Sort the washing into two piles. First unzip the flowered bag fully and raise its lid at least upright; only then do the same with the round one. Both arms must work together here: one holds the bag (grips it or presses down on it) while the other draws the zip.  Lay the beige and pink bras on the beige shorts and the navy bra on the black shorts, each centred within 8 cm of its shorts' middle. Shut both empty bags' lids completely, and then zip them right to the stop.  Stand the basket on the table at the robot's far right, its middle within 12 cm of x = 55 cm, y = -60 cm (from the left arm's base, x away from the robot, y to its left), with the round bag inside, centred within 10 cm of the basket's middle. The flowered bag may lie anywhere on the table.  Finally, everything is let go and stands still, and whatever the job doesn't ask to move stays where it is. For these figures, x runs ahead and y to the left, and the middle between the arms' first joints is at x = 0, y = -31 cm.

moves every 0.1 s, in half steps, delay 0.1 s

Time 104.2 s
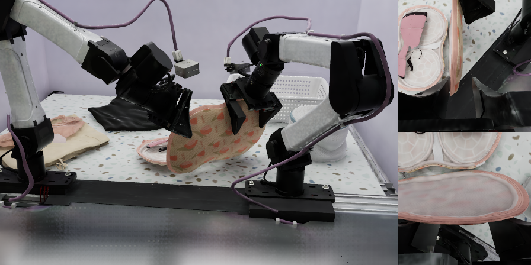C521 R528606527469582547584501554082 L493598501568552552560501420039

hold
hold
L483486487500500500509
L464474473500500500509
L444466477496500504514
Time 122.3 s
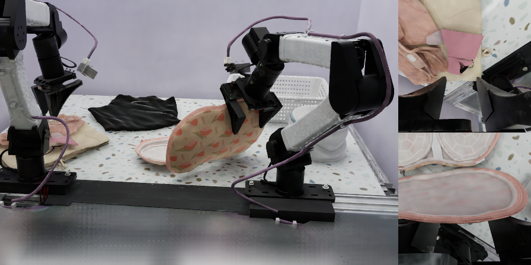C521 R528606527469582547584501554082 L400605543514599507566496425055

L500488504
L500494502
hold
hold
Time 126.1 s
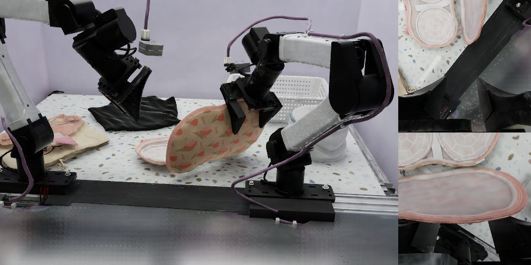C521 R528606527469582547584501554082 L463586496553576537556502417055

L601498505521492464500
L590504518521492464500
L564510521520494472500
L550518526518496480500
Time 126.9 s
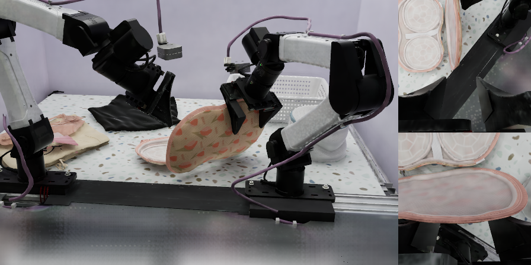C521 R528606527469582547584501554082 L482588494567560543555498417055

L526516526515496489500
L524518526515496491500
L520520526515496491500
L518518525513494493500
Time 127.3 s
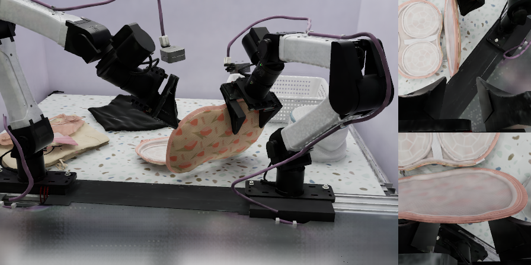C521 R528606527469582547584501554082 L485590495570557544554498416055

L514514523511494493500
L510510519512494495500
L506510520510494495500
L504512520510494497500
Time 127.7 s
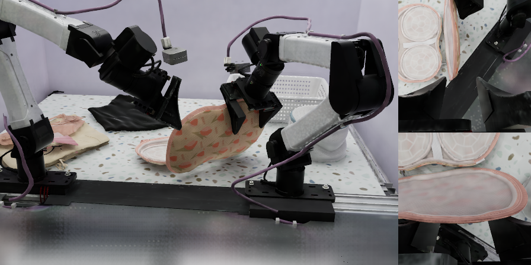C521 R528606527469582547584501554082 L487590496571554544554498416055

L502514518510494499500
L502512518510494499500
L499512516508494499500
L501506512506496497500
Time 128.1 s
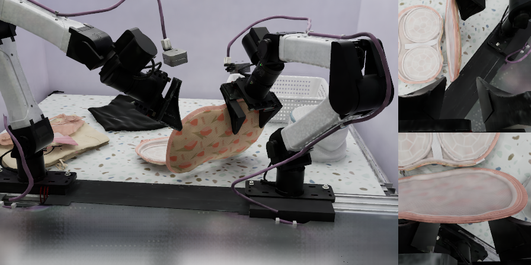C521 R528606527469582547584501554082 L487591497571553546555500416055

L501500506
L502496502
hold
hold
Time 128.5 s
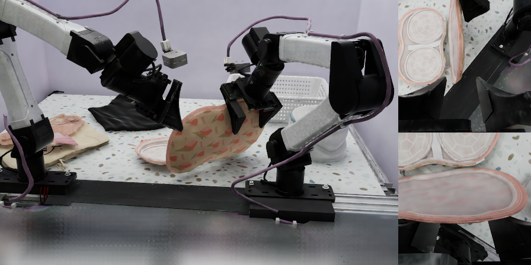C521 R528606527469582547584501554082 L487592498571551549556501417055

hold
hold
L513512509500504502500
L524526520500508502500
L537538529498514502496
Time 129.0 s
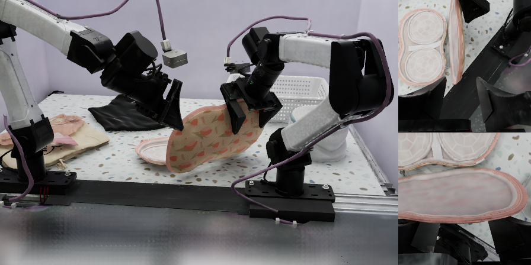C521 R528606527469582547584501554082 L488592500571551549557501418055

L542548526498518502500
L521526528495518494495
L497502534493516489490
L479486536482506477495
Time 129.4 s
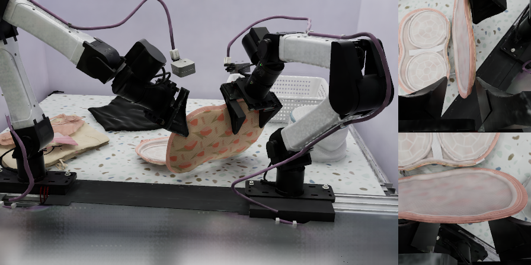C521 R528606527469582547584501554082 L490598507570552549556504417052

L475472536473498466491
L479478530464494461495
L478490526458494459495
L480500524454494460500
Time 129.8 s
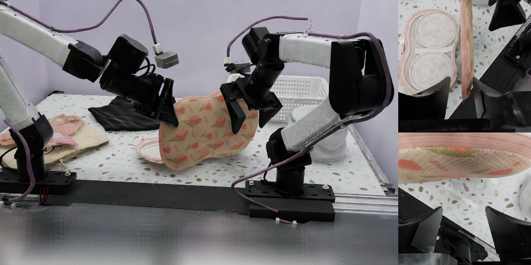C521 R528606527469582547584501554082 L484597517574547548559489420040

L482502522454494458500
L485504517452496456500
L487504515450496456500
L487506513448498456500
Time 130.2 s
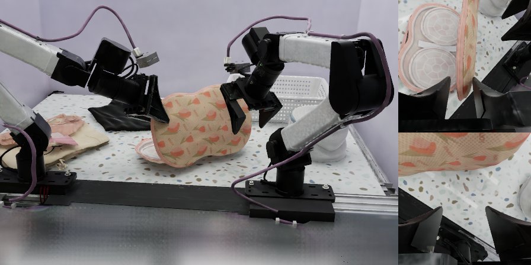C521 R528606527469582547584501554082 L477600525576544548563465431040

L491506511448498456500
R491500515494516501493 L493510509448500456500
R484500527488530501493 L495512506446502459500
R475498540482544504487 L496514504446502457500
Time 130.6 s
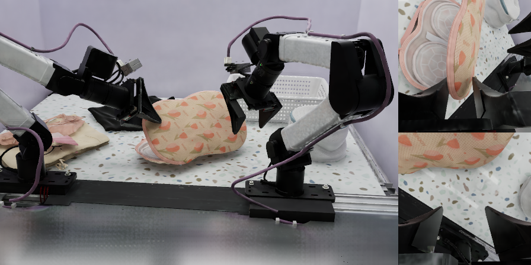C521 R528606527470583547585501552078 L471605532577542547563442448040

R470494551482550506492 L500514502448504456500
R469488555487556507487 L504516498448504456500
R469486555489558509491 L504518498450504456500
R469484555489558509486 L508514497451502462500
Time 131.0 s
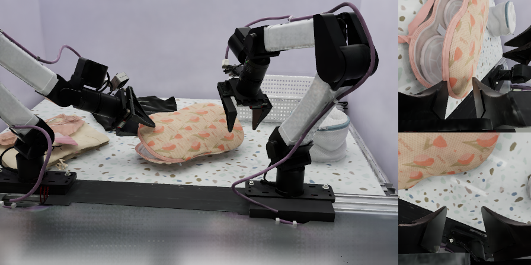C521 R525608533480589540595506532064 L467612537579542544557424470040

R471486555487558507492 L510510497451502466500
R470490551484558505487 L516502499454500474500
R472492547482558506492 L518504498452498482500
R475496538480558504486 L498500482461500487500
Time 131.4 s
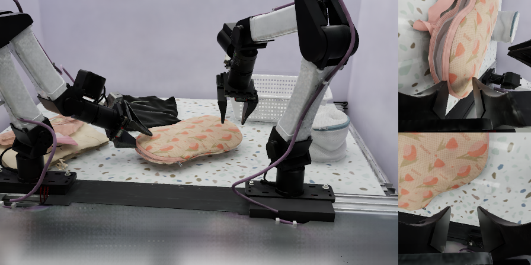C521 R520607542488592537599511506049 L465621539579548538553415496040

R477498534478556504492 L483490471469500489500
R481498532476556502487 L470486456477500492500
R483498530476558502492 L461496439478500498500
R483498530474558500486 L479512418479500518500
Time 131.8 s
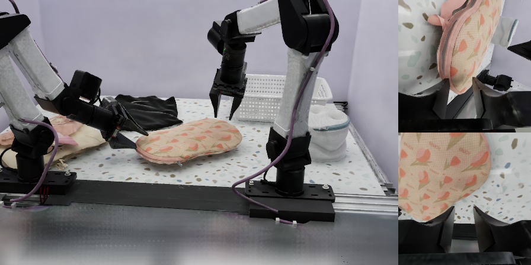C521 R515607548492595532598514483037 L462621539579549538550414506040

R484500527474558500491 L500520410483498534500
R486502527472558500487 L516526406486494549495
R488502523472558500492 L515526422491486557495
R486502521470558501487 L512516451499474560491
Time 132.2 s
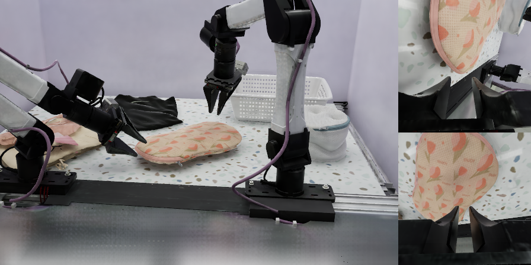C521 R511606556497597524590513458022 L462620525577555533557418504039

R484500519470558501492 L509512463505468558494
R485502513468558501492 L510510471509466557493
R487506509466558501500 L514506477513466555500
R494510499466558503500 L528502494515468553500
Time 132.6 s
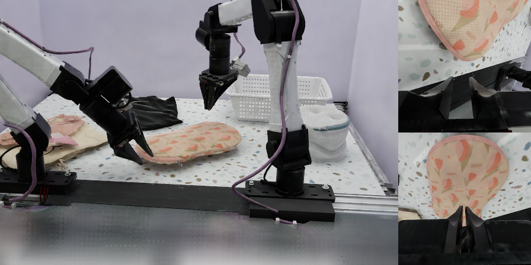C521 R507606563500599514576510435008 L467622514557574536578438504029

R495512492466558503500 L539500505517470553500
R500516482466556503496 L548498516516472551500
R502516480464556503500 L552496516515478553500
R502518478466554503500 L543498514514482551500
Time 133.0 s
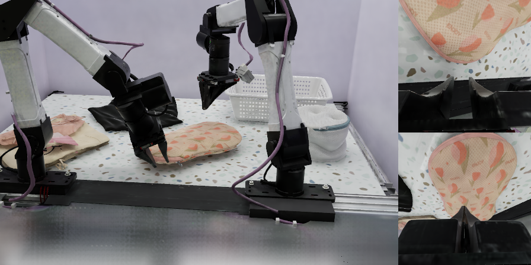C521 R505609566499600502554503416000 L478624512528583547592463510027

R504518478468548501500 L529498512512484549500
R502514476472542500500 L513498507512488545500
R502508476478530500500 L492496503507490536500
R502504478482520500500 L488494503507492532500
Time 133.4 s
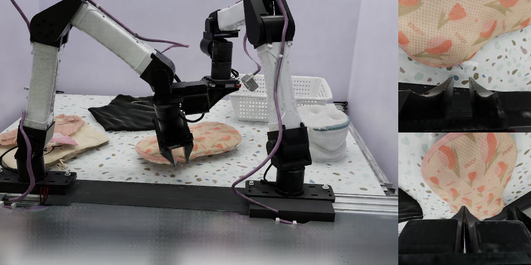C521 R505611566496600493536495407000 L488625514511584552597479515027

R504502480486512497500 L488490501506494528500
R506502477486508497500 L498490500506494526500
R508502477486504495500 L498492500506494524500
R508502477486504495500 L494492499506494524500
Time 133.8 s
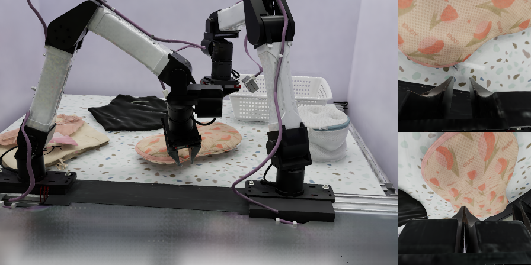C521 R505611566495600492530494405000 L491625515500584554598489517027

R506502479488502497500 L492492499506496524500
R505502486492502497500 L494490499506496522500
R503500492 L492490497506496520500
L486490497505496516500
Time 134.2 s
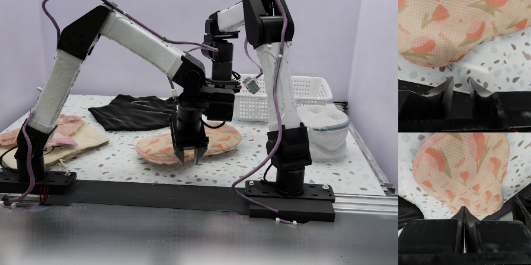C521 R506612564496599487528488405000 L493625516494583556598495518027

L482490496503498514500
L480490496503498512500
R498500504 L484490495503498510500
L486490495503498508500
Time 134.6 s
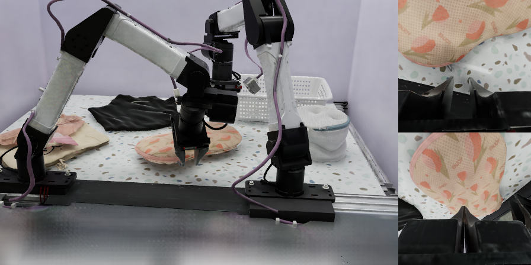C521 R506612563497599486528487405000 L493625516491582556598498518027

L488490495503498508500
L488492495503498508500
L488494497503498506500
L488498499
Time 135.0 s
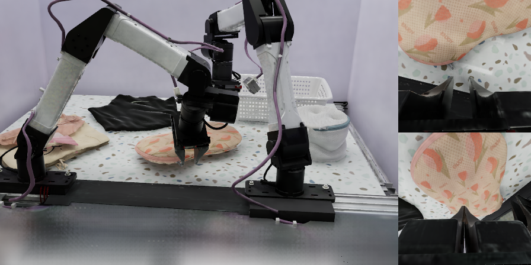C521 R506612563497599486528487405000 L493624515490582556598499519027

L492500503
L496500502
hold
hold
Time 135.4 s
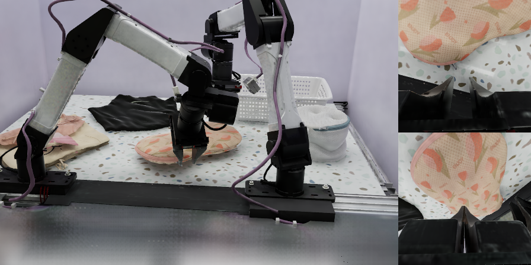C521 R506612563497599486528487405000 L491624515488581557598501520027

hold
R500518500500504502500 L491510507500504500500
R498534500500508502500 L481516514500508500500
R500536498500508500500 L479518514500508500500
R501540494498506500500 L483510518498508498500
R502536498 L498500522499506492500
R502532496 L502494522499504492500
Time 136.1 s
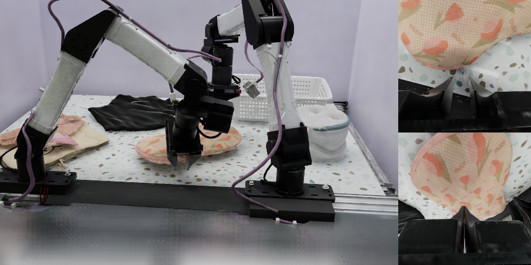C521 R506615564496599487526488404000 L488628515486581558598505517027

R503532494 L498492522499504494500
R503532494 L498492518499504494500
R503532492 L493492517499504494500
R507534491498502496500 L495488514499504494500
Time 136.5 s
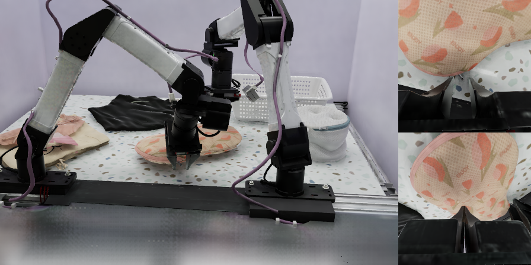C521 R505618564495599488526489404000 L487629518488581558599503517027

R509532489 L501488512500504496500
R509532489495502494500 L503486508500504496500
R509526489496500496500 L501488508
R507522491496500496500 L503488508
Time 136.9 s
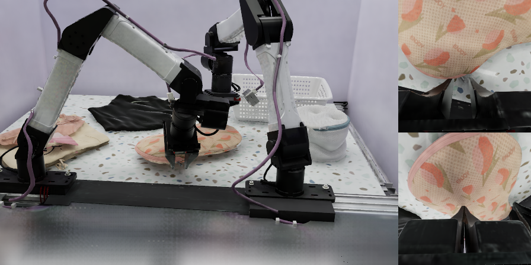C521 R505621564495599487525489404000 L486629519488581558599503516027

R509518489 L503488508
R509514489 L501490506
R509514489 L500492504
R509514489
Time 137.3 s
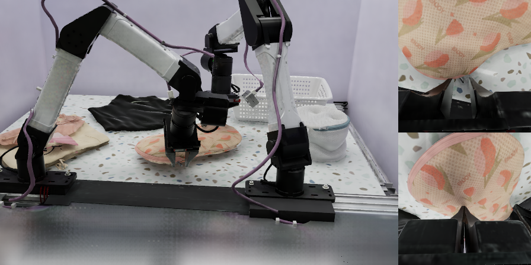C521 R505622565495599487525489404000 L487628519489581557599502516027

R507512489
R507510491 L498504500
R507510489 L498504500
R507510489
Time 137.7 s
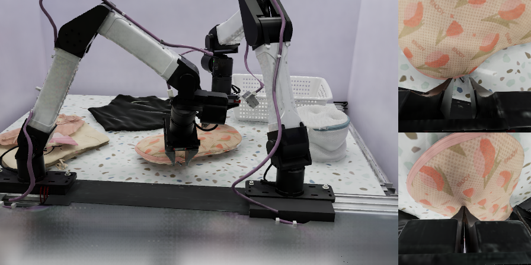C521 R505622564495599487525488404000 L487627520490581558599501515027

R507510491
R507510491
R507510491
R507510489
R507510489
R507510491
R507510491497500494500 L498502500500500500472
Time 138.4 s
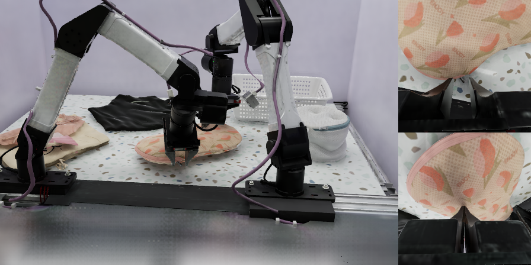C521 R505622564495599487525489404000 L487627520490581558599501515027

R507510491497500494500 L498502500500500500472
R507510491 L500502500500500500483
R509510491 L500502500500500500487
R509510491 L500502500500500500487
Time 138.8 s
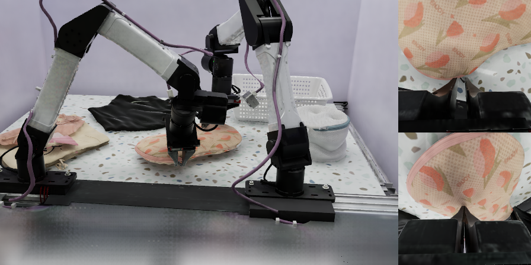C521 R505622564495599487525489404000 L487627520490581558599501515013

R509510491 L500502498500500500487
R509508491
R509508491497500494500
R509508491497500494500
R507510491497500494500
R507510491497500494500
R509510491497500494500
R509508491497500494500
R509508491497500494500
R507508491497500494500
R509508491497500494500
R509508491
R509508491497500494500
R509508491497500494500
R511518493495500492508 L485502493500512500508
R512526495495500490500 L471502486500526500500
R512526495495500490500 L458502484500540502500
R512526495495500490500 L457502486499548506500
R512526495495500490500 L461502489499552506500
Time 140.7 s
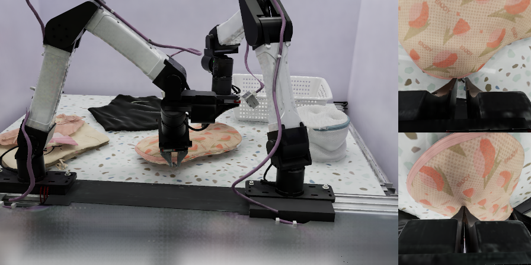C521 R505622564495599487525489404000 L483628518499581558600498505013

R512526495495500490500 L465502493499556506500
R512524495495500490500 L469502495499560506500
R512526495495500490500 L474500496498560504500
R512526495495500490500 L480500498498562504500
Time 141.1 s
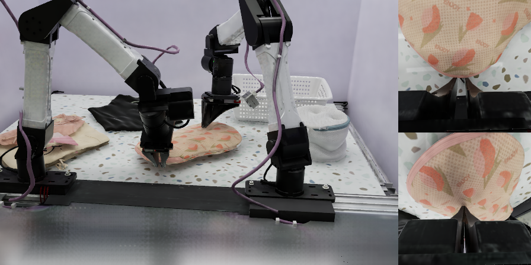C521 R505622564495599487525489404000 L475628518511580558598500482013

R512526495495500490500 L480500498496564504500
R512526495495500490500 L482500502494564505500
R512526495495500490500 L482500504494566505500
R512526495495500490500 L483500508492568505500
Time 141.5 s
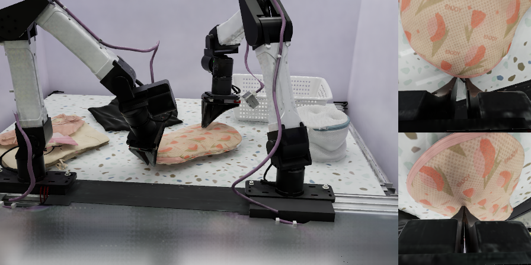C521 R505622564495599487525489404000 L469628520524580555591500459013

R512526495495500490500 L483498510492568505500
R512526495495500490500 L485498511494568505500
R514526495495500490500 L487498513494568505500
R514526495495500490500 L487498515496566504500
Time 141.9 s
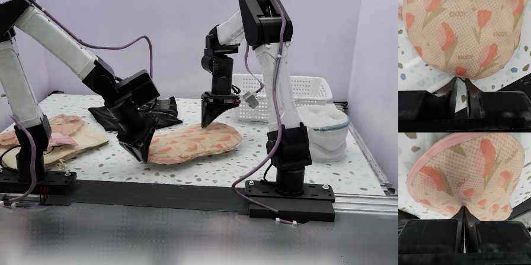C521 R505622564494599487525489404000 L464628525536581547580500440013

R514526495495500490500 L487498517496564504500
R514526495495500490500 L490498519496560502500
R514526495495500490500 L490498521496558502500
R514526495495500490500 L494498519496556500500
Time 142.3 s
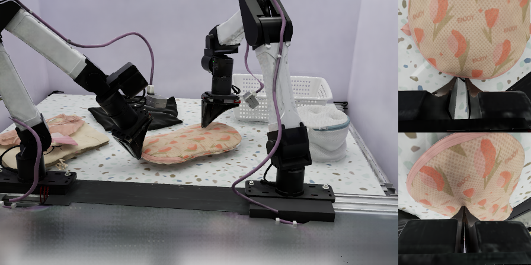C521 R505622564494599487525489404000 L460628531543582539566500425013

R514526495495500490500 L497498514498550500500
R514526495495500490500 L499498510498546498500
R514526495495500490500 L504498500498538498500
R514526495495500490500 L506496499498534498500
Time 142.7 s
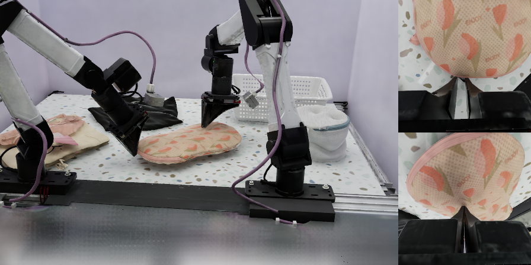C521 R505622564494599487525489404000 L457628536548582531554500416013

R514526495497500488500 L506496499498532498500
R514526495497500488500 L504496504498532498500
R514526495497500488500 L505496506496532498500
R516526495495500488500 L505496506496532498500
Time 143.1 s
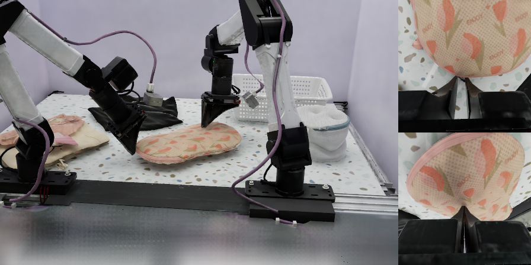C521 R505622564494599487525489404000 L456628537550582528547501412013

R516526497495500488500 L506496503496528500500
R516526497497500488500 L508496497496522500500
R516526495497500488500 L507496493496518500500
R516526495497500488500 L507496491496514500500
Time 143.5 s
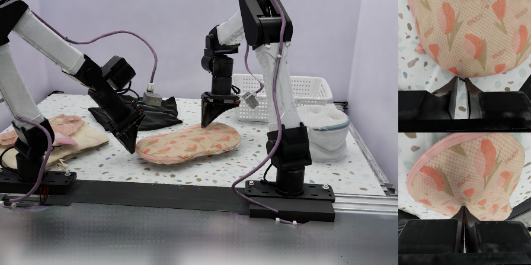C521 R505622564494599487525489404000 L456628539553581523540500408013

R516526497497500488500 L507496493496512500500
R516526495495500488500 L507496493496512500500
R516526495495500488500 L507496493496510500500
R516526495497500488500 L507496493496508498500
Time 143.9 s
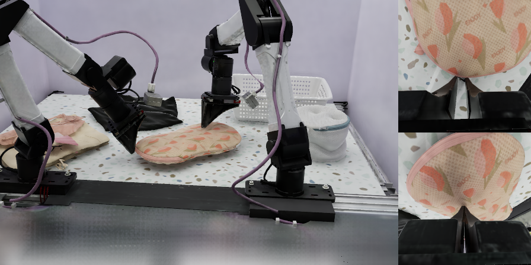C521 R505622564494599487525489404000 L456628539553582522537501407013

R516526495497500488500 L507496493496506498500
R516526497497500488500 L507496493
R516526495495500488500 L508496495
R516526495495500488500 L506496497
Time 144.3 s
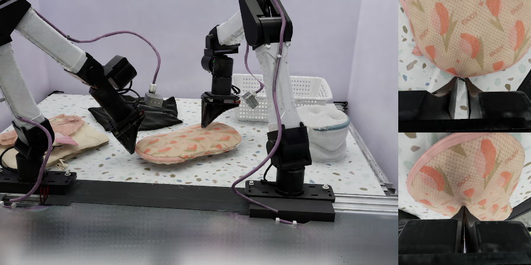C521 R505622564494599487525489404000 L456628538553583519535500406013

R516526495497500488500 L506496497
R516526495497500488500 L506496497
R516526495495500488500 L506496499
R516526495495500488500 L504496502
